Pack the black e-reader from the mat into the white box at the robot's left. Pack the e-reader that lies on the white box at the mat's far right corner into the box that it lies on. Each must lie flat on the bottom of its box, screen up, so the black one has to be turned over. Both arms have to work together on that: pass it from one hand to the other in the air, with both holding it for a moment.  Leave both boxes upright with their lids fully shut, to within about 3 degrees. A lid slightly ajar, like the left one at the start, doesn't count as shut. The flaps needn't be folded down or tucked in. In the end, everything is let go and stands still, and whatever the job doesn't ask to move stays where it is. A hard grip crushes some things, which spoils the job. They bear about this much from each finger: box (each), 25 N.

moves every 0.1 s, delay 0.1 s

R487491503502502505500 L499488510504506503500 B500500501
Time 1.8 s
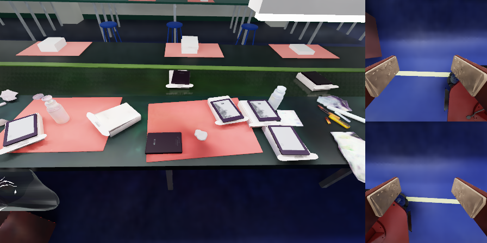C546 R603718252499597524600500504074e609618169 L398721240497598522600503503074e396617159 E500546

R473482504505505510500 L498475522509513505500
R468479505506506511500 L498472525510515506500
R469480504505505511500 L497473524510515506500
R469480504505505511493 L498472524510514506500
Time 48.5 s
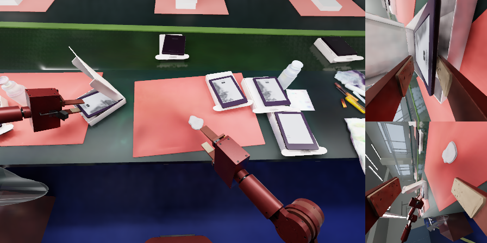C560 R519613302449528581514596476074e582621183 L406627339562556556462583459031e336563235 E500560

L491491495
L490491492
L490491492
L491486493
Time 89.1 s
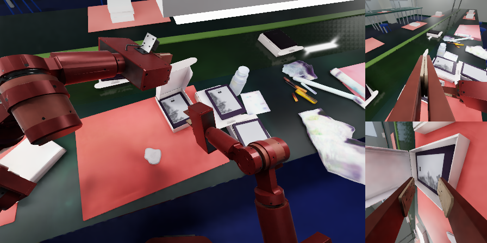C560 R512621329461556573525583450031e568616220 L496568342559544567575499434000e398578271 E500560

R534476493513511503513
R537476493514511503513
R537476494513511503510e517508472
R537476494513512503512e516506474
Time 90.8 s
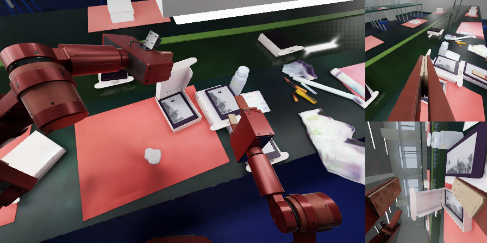C560 R545598324489514598501599486074e577620193 L497570346558547566576499435000e400575272 E500560

L503503512498500502500
L503502512498500502500
L503502512498500502500
L502505511498500502500
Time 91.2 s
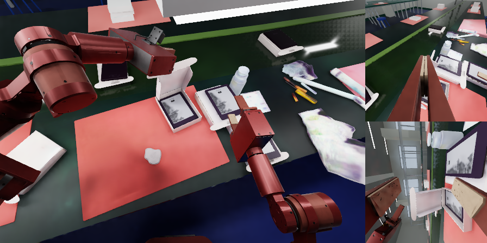C560 R545598324489514598501599486074e577620193 L498572352557551565576498435000e402571274 E500560

L502506511498500502500
L502507511498500502500
L502506510498501502500
L501508507498501502500
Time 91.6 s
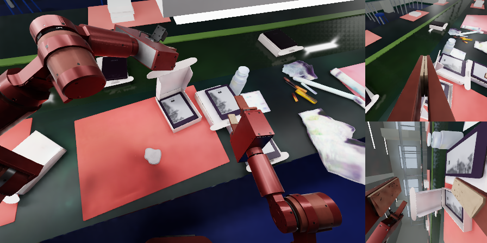C560 R545598324489514598501599486074e577620193 L498575357555555563576499434000e405568276 E500560

L499511506498500502500
L498512505498500502500
L499511505498500502500
L500512502498500502500
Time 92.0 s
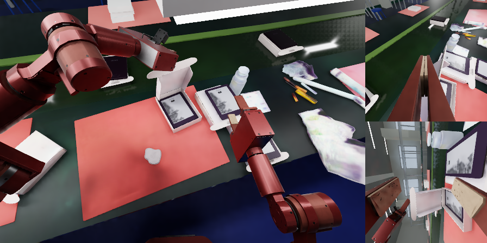C560 R545598324489514598501599486074e577620193 L498579359554559561575499434000e406567276 E500560

L501513499
L501514499498500501500
L500512499
L503509495
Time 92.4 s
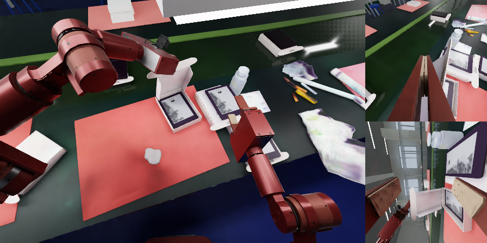C560 R545598324489514598501599486074e577620193 L498584360553561559575499434000e407568276 E500560

L504509492
L504509491
L505508491499500501500
L505507490
